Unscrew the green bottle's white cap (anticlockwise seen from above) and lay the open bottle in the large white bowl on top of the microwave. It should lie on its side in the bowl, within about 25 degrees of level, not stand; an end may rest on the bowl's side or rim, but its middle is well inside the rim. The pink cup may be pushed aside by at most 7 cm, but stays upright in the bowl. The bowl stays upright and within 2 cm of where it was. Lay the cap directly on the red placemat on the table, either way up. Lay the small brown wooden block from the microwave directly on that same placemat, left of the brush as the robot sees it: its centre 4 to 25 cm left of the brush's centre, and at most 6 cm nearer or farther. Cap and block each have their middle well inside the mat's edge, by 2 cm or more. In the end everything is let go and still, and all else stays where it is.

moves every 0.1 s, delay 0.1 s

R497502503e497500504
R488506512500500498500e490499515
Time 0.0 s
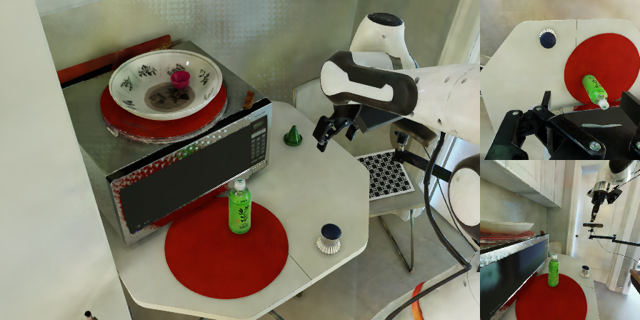C545 R556706468487599505417491446088e590614352

R473514524500501495500e479500532
R458524533499501493500e468502548
R446534536499500493500e461507556
R439542535499500494500e458514558
R433549530499499496500e458521556
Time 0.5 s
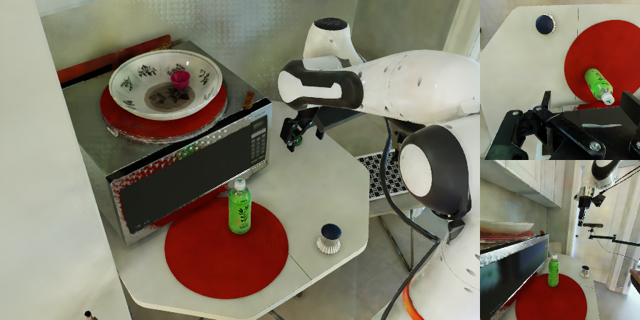C545 R537718481496600504416498446088e577616369

R430554523498499496500e457526553
R434555515498500497500e460530546
R444550509498500499500e468529537
R458538504e477523526
R474522501499500500500e486514514
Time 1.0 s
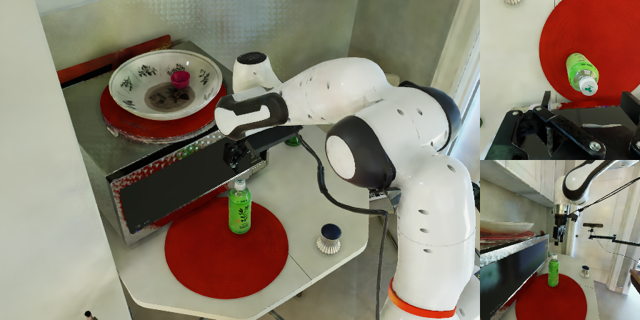C545 R504746488500600500417501444088e558629392

R490506500e495505505
R500498502
R501497501
hold
hold
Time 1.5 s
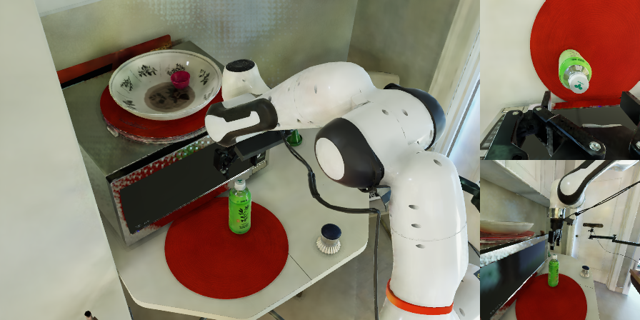C545 R500750488500600500417500445088e555632395

hold
R500510500500500500464
R500518501500500500464
R500520502500500500467
R499515503500500501477
R500509502500500501486
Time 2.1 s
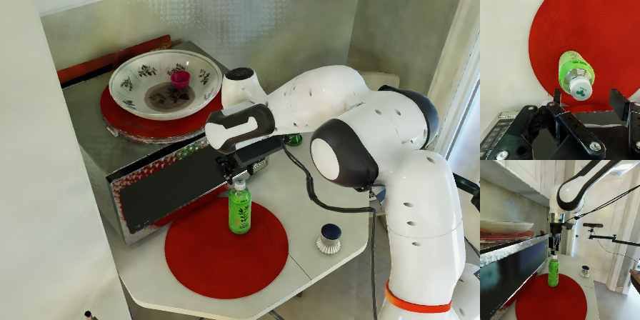C545 R500756488501600499417500444061e553634397

R500509501
R499510501
R499509501
R499507501
R499505501
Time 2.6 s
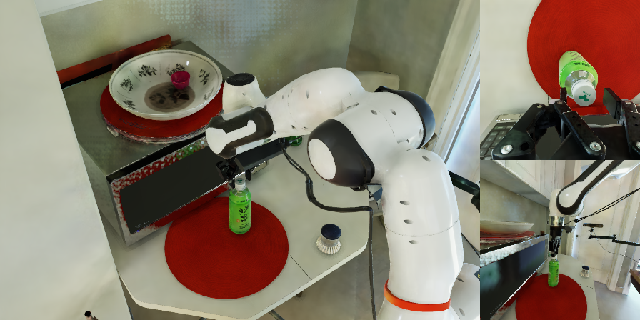C545 R500760489500600499417500444052e553636399

R499505501501500500460
R499505500500500500460
R500505500500500500460
R500502501500500500462
R499500501501500500470
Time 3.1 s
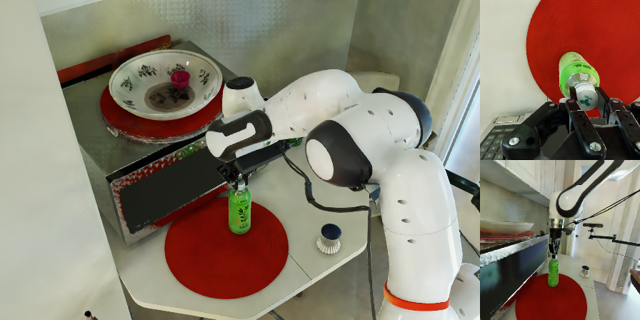C545 R500762489501600499417500444030e552637400

R500500500500500500471
R500501500500500500471
R500503501500494500490
R500506500500488500490
R500506500500469501490
R501505500500452500490
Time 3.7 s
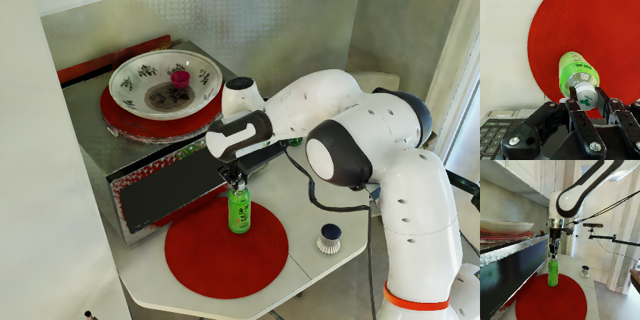C545 R500762489501600500427500431030e553637400

R501505500500447501490
R500505499500447500490
R500505499499447500490
R500505499499447500490
R500505499499447500490
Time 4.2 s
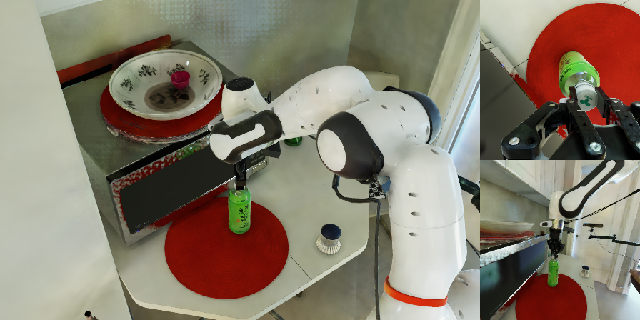C545 R500762489501600501518501402030e557637403

R500505499499447501490
R500505498499447500490
R501505499499446500490
R501500499499470500490
R500496499499493501490
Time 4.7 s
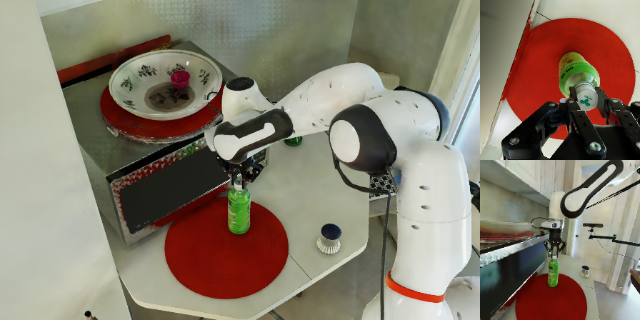C545 R500762489500600501590500457030e562637406

R500490499
R499484498
R501480499
R501481499
R499490499
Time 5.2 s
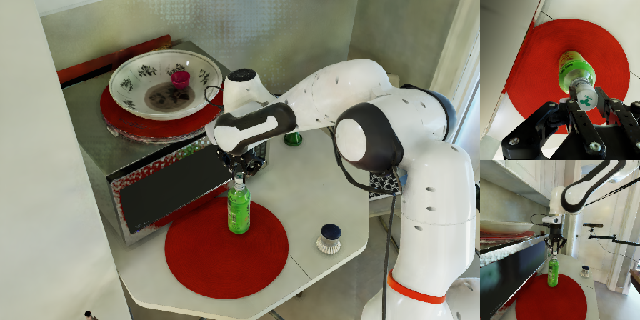C545 R500756489500600500591500459030e564635404

R499497498
hold
hold
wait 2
R497499494500502500490
R494498488501505501490
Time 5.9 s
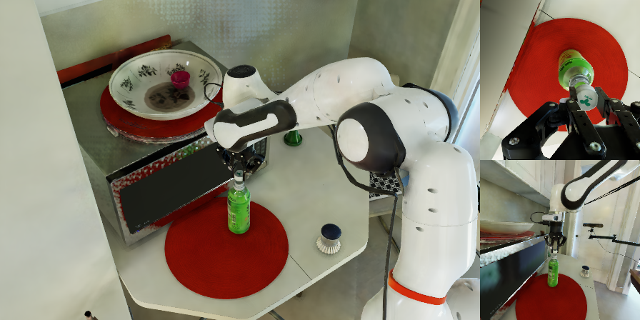C545 R500754488500600500591500459030e564634403

R491498480501507501490
R491500476501508501490
R493507477501510501490
R494512479501512501490
R497518480501513500490
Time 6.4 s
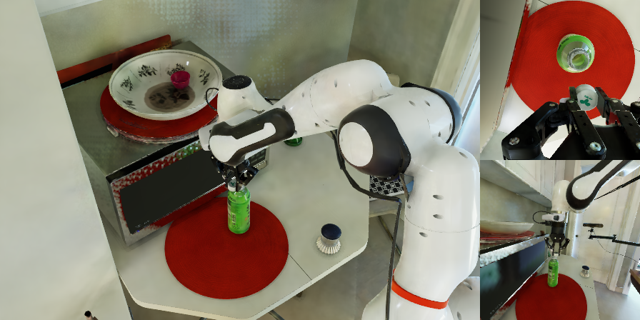C545 R495755478498600501584502446030e563631398

R497519481501513500490
R498521483501514500490
R500523485501515500490
R500524487500515499490
R500525488500515499490
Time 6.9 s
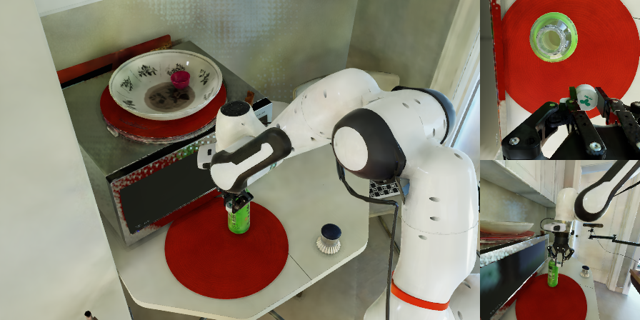C545 R494766469498600502567503426030e560631397

R500525490500515499490
R502525490501515499490
R501526490500515499490
R501526490500515500490
R501526491500515500490
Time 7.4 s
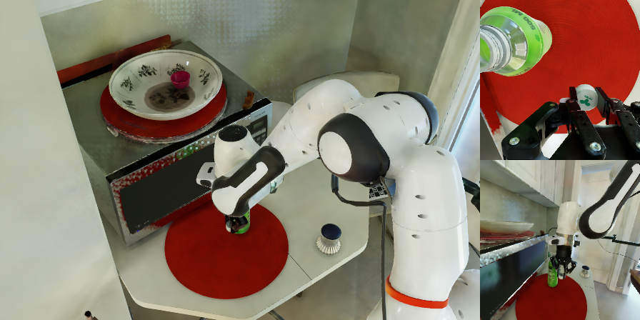C545 R494779463499600501543501410030e555635400

R502527491500514500490
R501526491500513499490
R501526493500513499490
R501526493500512499490
R501526494500511500490
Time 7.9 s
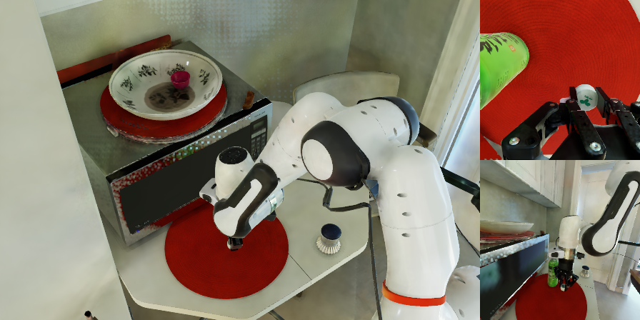C545 R495793458500600500519500402030e550641403

R500516497500506500490
R500513499501504500490
R500512499501504499490
R500516498500504499490
R500511499
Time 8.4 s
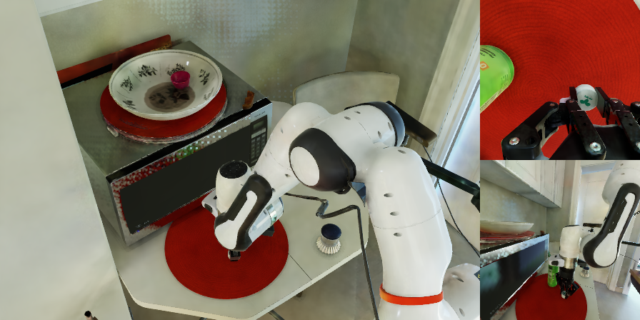C545 R496802455500600500508500400030e546646405

R500506503
R501505502
R500508501
R500509501
R500506501
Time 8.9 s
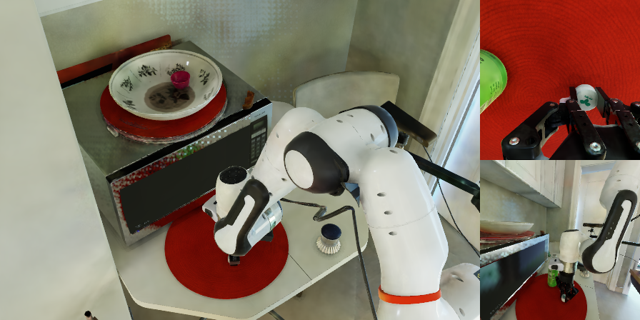C545 R496806455500600499507499400030e544649407

R500505501
R500505502
R500504502501500500523
R500502502501500500523
R501500501501500500523
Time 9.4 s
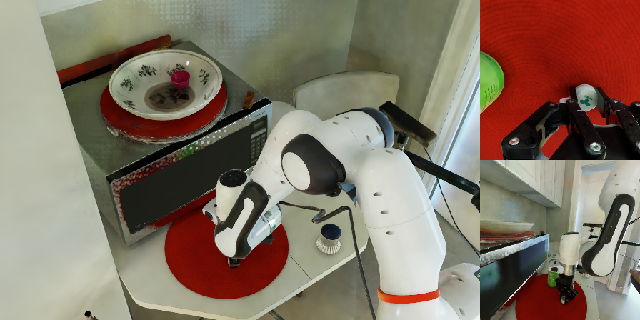C545 R495809455500600499507499400034e543651408

R501500500500500499514
R501500500500500499506
hold
hold
hold
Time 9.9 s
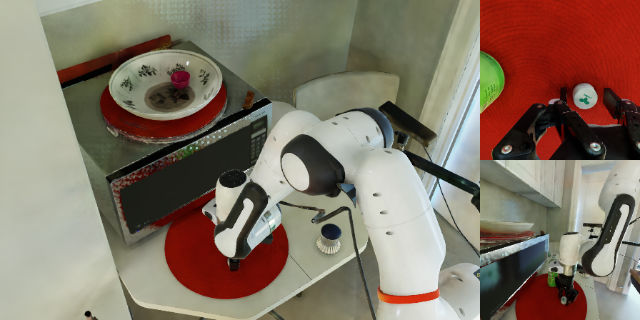C545 R496809455500600500507500400052e543651407

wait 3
R500493500
R500486500
R499478503502497496536
R498476504503494492536
R495476508505492487533
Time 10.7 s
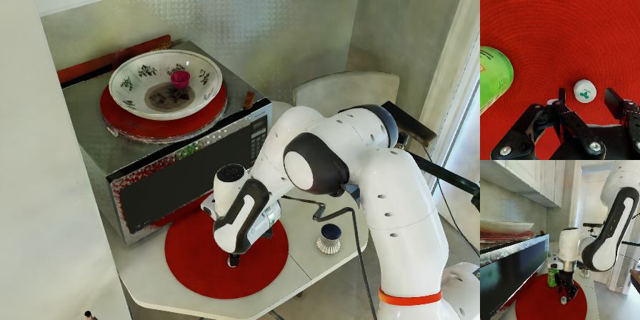C545 R496803457504600502510501401060e543647404

R494475512506491485524
R494473517506491484515
R495473518506491484506
R495473520506491484500
R495473520506491484500
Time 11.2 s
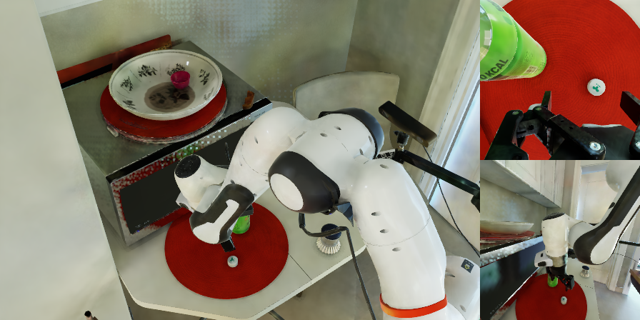C545 R493788464529595515528506404088e535645395

R495475521505491484500
R496475522505491484500
R498477522505491484500
R499478521505492484500
R499481520504493484500
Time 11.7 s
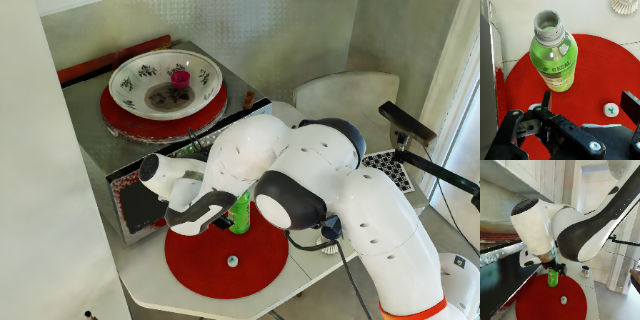C545 R491774474551580531545505411088e528648390

R500483519504493485500
R500487515504494487500
R501490511503494489500
R500495506501497494500
R500500502
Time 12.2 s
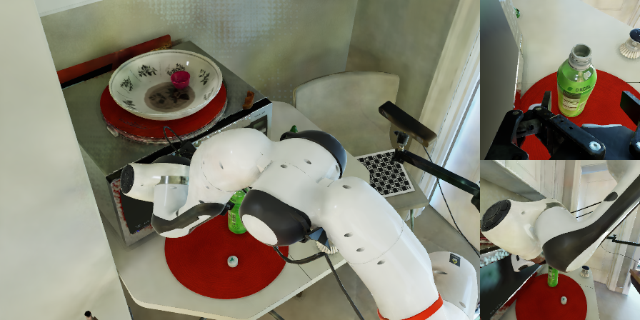C545 R491766482564564543556500417088e522654388

hold
R501503499
R500502499
R500502499
R500502499
hold
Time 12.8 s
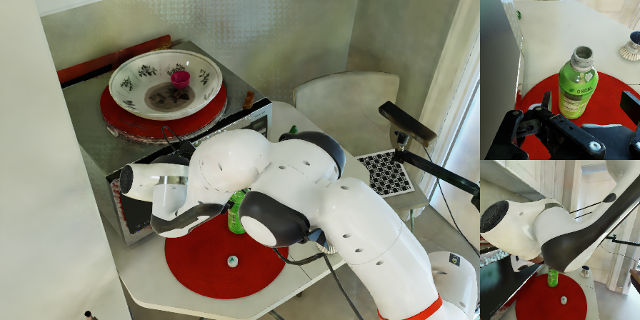C545 R491766482564564543556500417088e522655388

hold
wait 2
R506507505
R513514510
R519520514
R518518514
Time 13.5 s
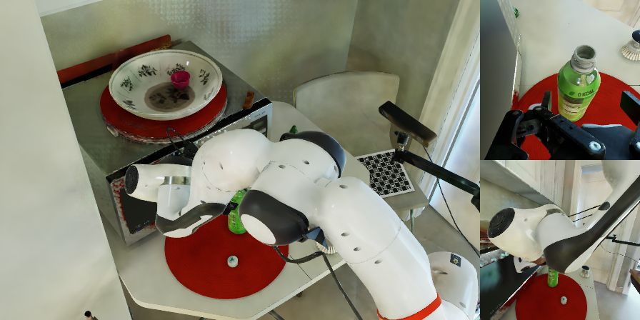C545 R494770485564564542556499417088e522656390

R515515512
R515515512
R513514510
R510510508
R504503503501500500460
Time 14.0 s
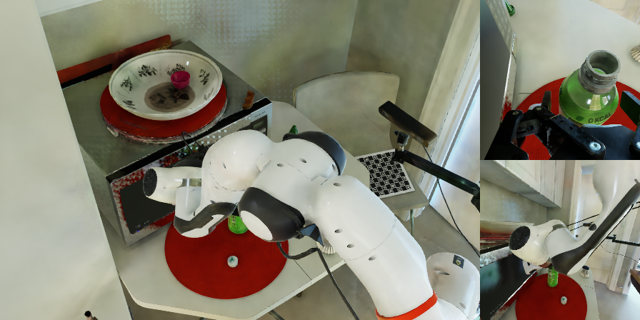C545 R502779491564564542556499417088e523659394

R502500501501500500460
R501500501500500500460
R501500501500500500460
R501495501500500500460
R500492500501500500460
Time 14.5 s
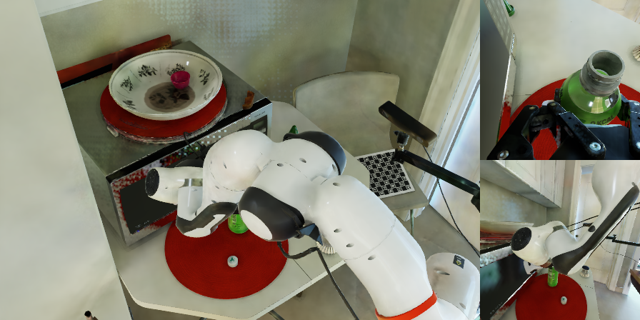C545 R503779491564564542555499417064e523659395

R500475499501500500460
R501461499500500499460
R502470499
R502490499
R502508499
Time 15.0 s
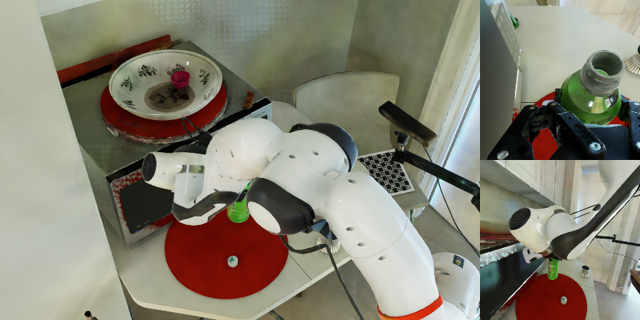C545 R503767491564564542555499417064e526653392

R500504500
R499496501
R501498500
R501502499
hold
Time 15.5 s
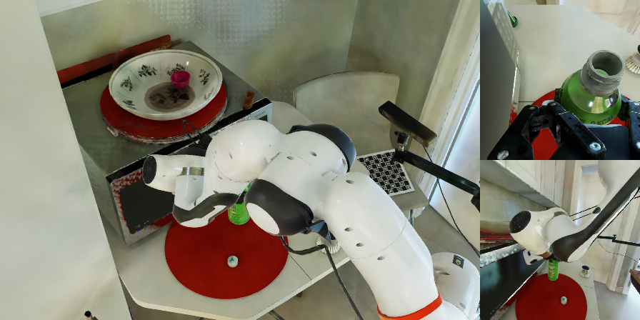C545 R503768491564564542555499417064e526653393

hold
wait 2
R498489499497501508490
R496478498493502515490
R495465496490502519490
R495463494490503517490
